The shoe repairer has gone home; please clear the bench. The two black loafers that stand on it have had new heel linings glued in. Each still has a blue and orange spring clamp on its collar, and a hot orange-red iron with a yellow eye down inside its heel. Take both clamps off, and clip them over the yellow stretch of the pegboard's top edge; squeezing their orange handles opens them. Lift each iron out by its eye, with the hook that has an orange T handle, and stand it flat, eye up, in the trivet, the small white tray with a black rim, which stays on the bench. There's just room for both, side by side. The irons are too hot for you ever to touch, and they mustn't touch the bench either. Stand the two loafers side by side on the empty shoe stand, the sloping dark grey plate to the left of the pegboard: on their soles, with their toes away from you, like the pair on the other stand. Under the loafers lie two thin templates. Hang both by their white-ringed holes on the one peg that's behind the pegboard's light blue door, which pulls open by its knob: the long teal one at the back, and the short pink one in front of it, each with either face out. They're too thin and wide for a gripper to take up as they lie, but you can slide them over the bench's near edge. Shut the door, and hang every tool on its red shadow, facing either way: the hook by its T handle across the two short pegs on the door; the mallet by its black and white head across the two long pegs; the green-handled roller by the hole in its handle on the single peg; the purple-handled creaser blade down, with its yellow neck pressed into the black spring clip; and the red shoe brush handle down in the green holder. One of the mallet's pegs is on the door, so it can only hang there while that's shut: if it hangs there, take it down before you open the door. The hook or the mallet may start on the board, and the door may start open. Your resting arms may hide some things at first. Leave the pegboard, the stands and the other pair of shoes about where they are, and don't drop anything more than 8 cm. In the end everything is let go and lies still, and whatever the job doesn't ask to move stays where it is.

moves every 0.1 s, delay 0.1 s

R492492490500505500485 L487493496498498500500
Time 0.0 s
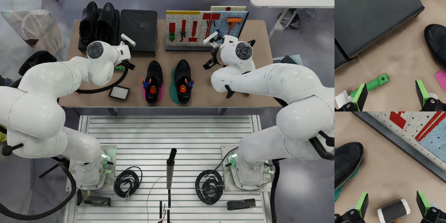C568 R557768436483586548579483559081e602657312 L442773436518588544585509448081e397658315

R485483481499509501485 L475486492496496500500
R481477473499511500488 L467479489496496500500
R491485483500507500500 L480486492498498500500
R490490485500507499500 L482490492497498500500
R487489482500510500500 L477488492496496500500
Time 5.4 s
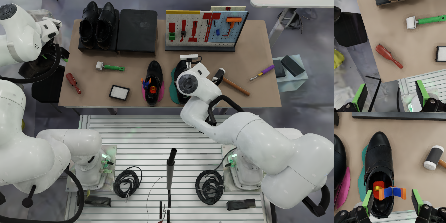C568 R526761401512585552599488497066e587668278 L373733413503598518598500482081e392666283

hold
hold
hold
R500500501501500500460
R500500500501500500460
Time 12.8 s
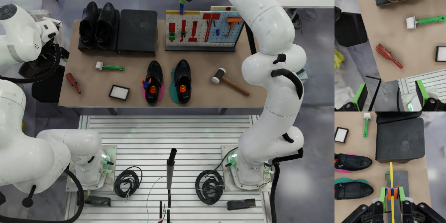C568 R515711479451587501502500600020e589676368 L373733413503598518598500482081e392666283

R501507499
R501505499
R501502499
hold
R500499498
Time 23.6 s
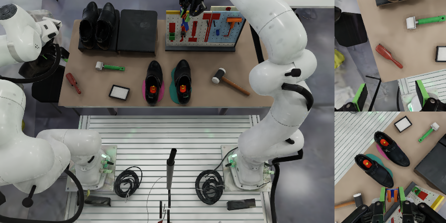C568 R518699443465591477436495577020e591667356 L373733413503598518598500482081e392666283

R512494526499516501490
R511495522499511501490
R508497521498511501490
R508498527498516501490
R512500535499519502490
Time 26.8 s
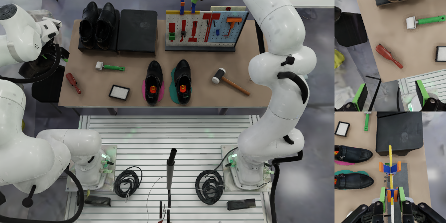C568 R529710479450586500502500600020e594672365 L373733413503598518598500482081e392666283

R500505499
R500509499
R501508500
R501506499
R501506499
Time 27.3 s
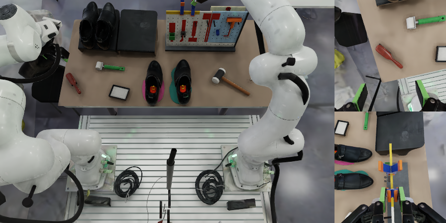C568 R529712478450586501502500600020e594672364 L373733413503598518598500482081e392666283

R500504500
hold
hold
hold
hold
R501500499501500499540
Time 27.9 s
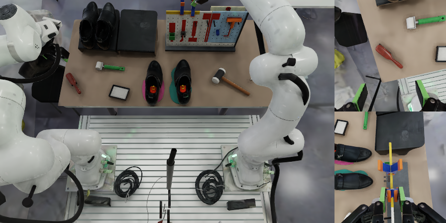C568 R529713478450586501502500600020e594671363 L373733413503598518598500482081e392666283

R501500499501500499540
R501500500500500500540
R500501500500500500533
R500501501500500500525
R500499500500500500517
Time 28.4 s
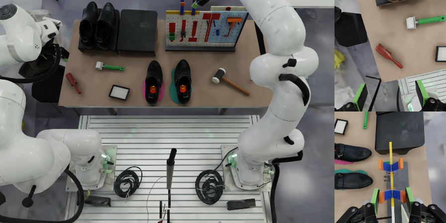C568 R529714478450586501501500600053e595671363 L373733413503598518598500482081e392666283

R508485500500500500509
R517472499
R529469495500506498500
R534477490501511497500
R533488485502514497500
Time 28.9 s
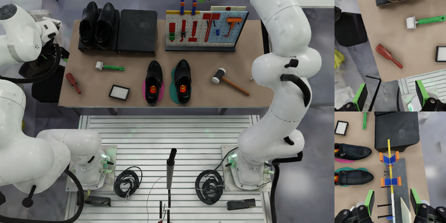C568 R539702477452587506510499600062e596669359 L373733413503598518598500482081e392666283

R532493484502516497500
R522499490501511498500
R521502491502512498500
R526503490503517499500
R530509487505519500500
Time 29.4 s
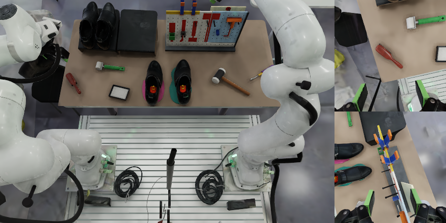C568 R553700472459589521536495593062e598661341 L373733413503598518598500482081e392666283

R525513486505518501500
R519520492505518503500
R518522493506518504500
R515523492507517505500
R513525492507517505500
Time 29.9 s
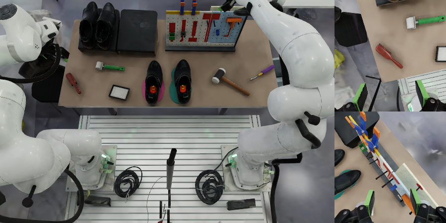C568 R564709467464583542564489576062e599657322 L373733413503598518598500482081e392666283

R512527494507517505500
R512527494507517505500
R513526494507518505500
R514526494506518505500
R513526494506517505500
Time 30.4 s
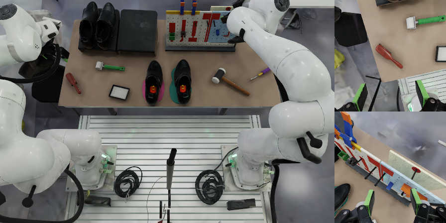C568 R570722465473575561586490550062e597657313 L373733413503598518598500482081e392666283

R514526494507517505500
R514525493507517505500
R513526493507517504500
R508514496504510502500
R507514498503509502500
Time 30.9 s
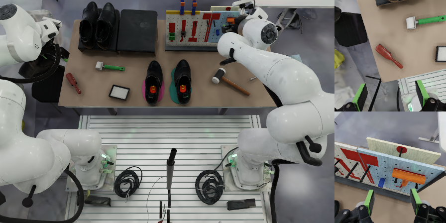C568 R577735462487566574597492524062e595657312 L373733413503598518598500482081e392666283

R509512498503511504500
R509517497505511503500
R503511498503506501500
R504507499502505501500
R506506499501506502500
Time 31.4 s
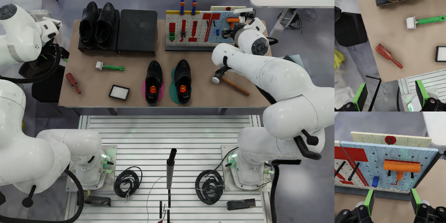C568 R580740462495562579599497509062e593657316 L373733413503598518598500482081e392666283

R505508497502505502500
R504508498502504501500
R504507499502505501500
R504507499502505501500
R503507499502505501500
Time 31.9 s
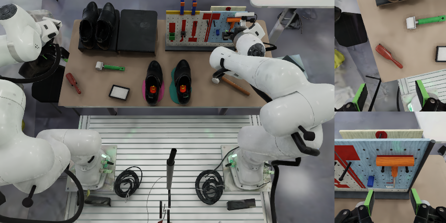C568 R581743461500559581600499501062e592657318 L373733413503598518598500482081e392666283

R503505499501503501500
R501503499
hold
hold
hold
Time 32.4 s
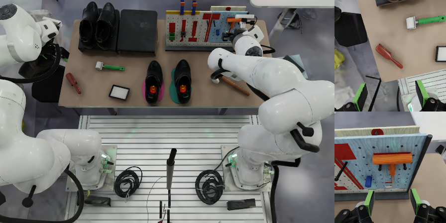C568 R582745461501558581600500498062e591657320 L373733413503598518598500482081e392666283

hold
hold
hold
hold
R501501508500500500466
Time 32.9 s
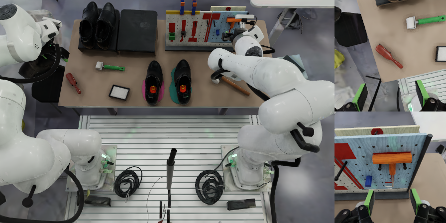C568 R582745461501558581600500498062e591657321 L373733413503598518598500482081e392666283

R502502517499500500466
R502503516499500500469
R501503515499500500478
R499502511500500500486
R500502514500500500495
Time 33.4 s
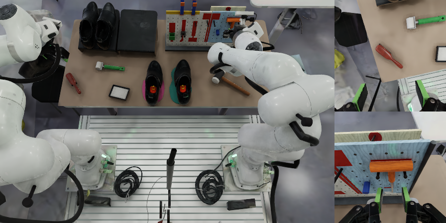C568 R582745467501559581600500498028e592658326 L373733413503598518598500482081e392666283

R502502511
R501502508
R499501506
R500502508
R501502509
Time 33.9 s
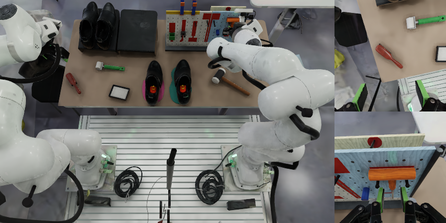C568 R583746471501559581600500499028e593658331 L373733413503598518598500482081e392666283

R501501509
R500501508
R500501505
R500501502
hold
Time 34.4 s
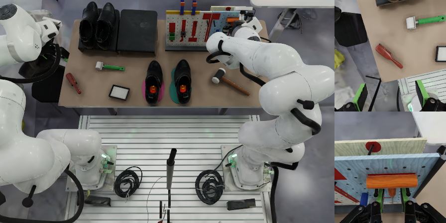C568 R583747473501559581600500499028e594659334 L373733413503598518598500482081e392666283

hold
R500500500499500500472
R500500500499500500472
R500499501499500500475
R500500501500500500484
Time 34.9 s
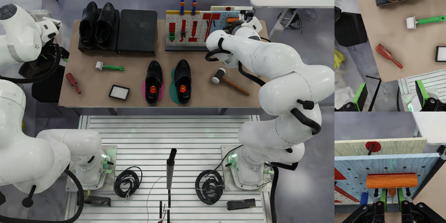C568 R583746473501560580600500499014e593659334 L373733413503598518598500482081e392666283

R500501500500500500487
R500501500500500500487
R500494497500500500487
R500487495
R499484480
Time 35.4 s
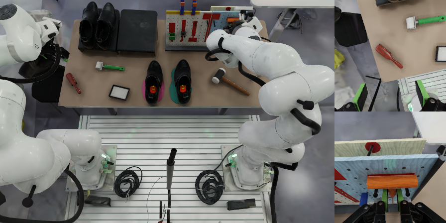C568 R583745473502559580600500498014e593659331 L373733413503598518598500482081e392666283

R498488468
R499496471
R494497474499497500490
R491496474498494500490
R493494474498494500490
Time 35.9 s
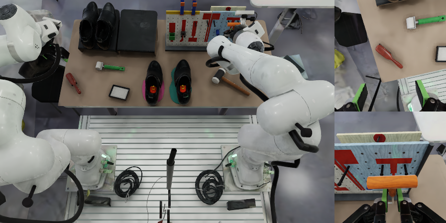C568 R581742460498561579600499503014e590658316 L373733413503598518598500482081e392666283

R484495476497489499490
R478498481495484498490
R475497480494482499490e501504470
R475495478494482499490e497506468
R474496479494481499490
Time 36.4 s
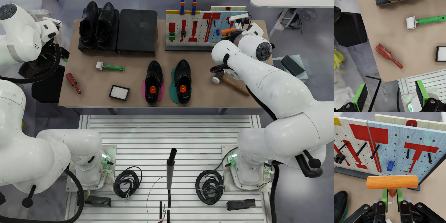C568 R569741448479568570595498530014e593659302 L373733413503598518598500482081e392666283

R475497480495482498490
R475497479496482499490
R473497479496481500490
R473497479497480501490
R474496480498481501490
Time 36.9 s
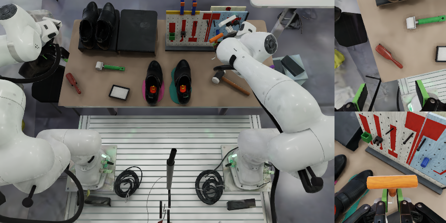C568 R555740437459574553579500562014e596660294 L373733413503598518598500482081e392666283

R473496479499481502490
R472496479500481503490
R473497480501481505490
R473497480502481505490
R473498481502482506490
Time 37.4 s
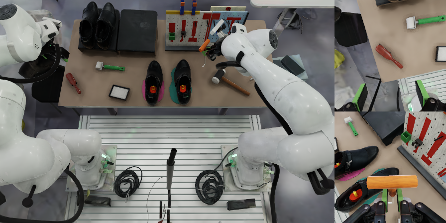C568 R541739426439571535552503585014e602660294 L373733413503598518598500482081e392666283

R473498482503482506490
R474498482503482507490
R474498482503482507490
R474500482504482507490
R473503482504482507490
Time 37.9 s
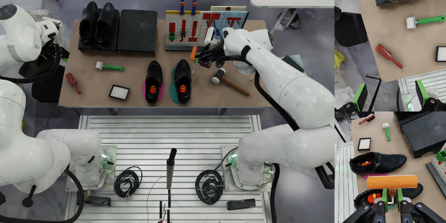C568 R527739415423562515520502598014e606659299 L373733413503598518598500482081e392666283

R479513486502486506490e505496522
R485518491501491505490e503496523
R490520494502493504490
R494515496501497502490
R499512499
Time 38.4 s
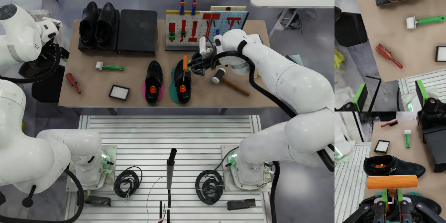C568 R519748410417556502503500600014e606657308 L373733413503598518598500482081e392666283

R500510501
R499509500
R499507501
R499506500
R499507500
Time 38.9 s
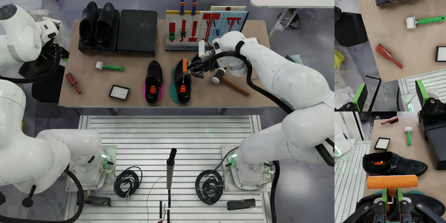C568 R520752410417556503503500600014e605657311 L373733413503598518598500482081e392666283

R499507500
R500505501
R500502501
hold
hold
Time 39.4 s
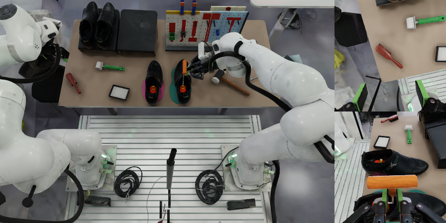C568 R519755410417556503503500600014e604657312 L373733413503598518598500482081e392666283

hold
R500504499
R500509498
R500510496
R500506494
R500501493
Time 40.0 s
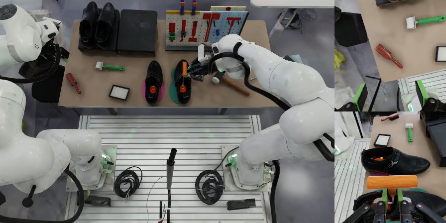C568 R519758409417556503503500600014e604657313 L373733413503598518598500482081e392666283

R500499492
R499498494
R499499493
R500499493
R500499493
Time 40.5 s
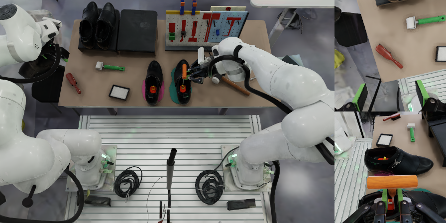C568 R519758405417556503503500600014e605657311 L373733413503598518598500482081e392666283

R500499496
hold
hold
hold
R500495500
R500490500
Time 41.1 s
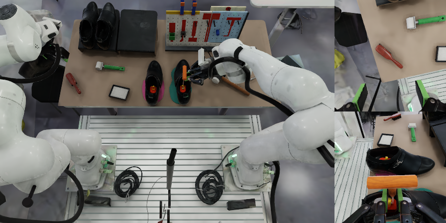C568 R519758405417556503504500600014e606657309 L373733413503598518598500482081e392666283

R500485500
R501485499
R501481499
R500478500
R500471500
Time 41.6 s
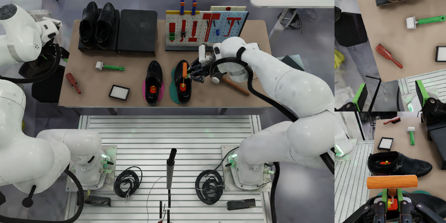C568 R519749405417556503504500600014e608658303 L373733413503598518598500482081e392666283

R500469500
R500465500
R499464499
R485474500500500500490
R472484500500502500490
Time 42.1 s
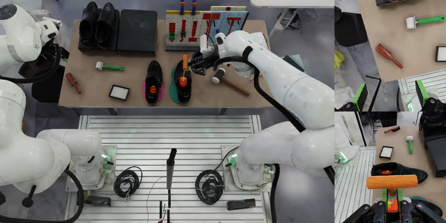C568 R517733404417556504504499600014e610659298 L373733413503598518598500482081e392666283

R473495501
R473498502
R471498503500502501490
R469500503
R468499502500503500490
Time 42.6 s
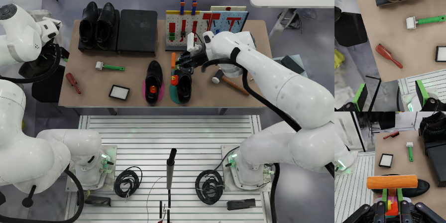C568 R502733404418556506507499600014e607658301 L373733413503598518598500482081e392666283

R468497503500503501490
R470498503
R469500502500502500490
R468498504500503500490
R470498502
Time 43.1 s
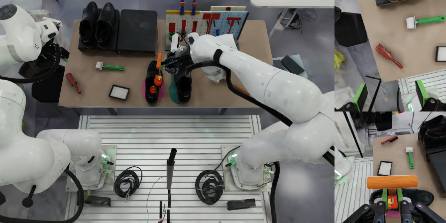C568 R486732404418556510512499599014e601657308 L373733413503598518598500482081e392666283

R469500502500503500490
R468498504500503501490
R469498503
R469499502500502500490
R468498504500503501490
